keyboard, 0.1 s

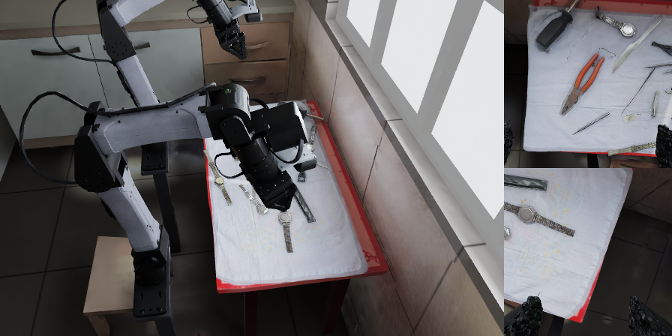R 56 625 560, 35 93 12, 43 -4 -90, 58. L -30 571 1069, 47 88 7, 17 -1 -99, 94. Camera 884, 0 70 72, 100 -1 0

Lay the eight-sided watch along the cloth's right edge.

R> d2 f11 w8 k1 q4 j1 x1
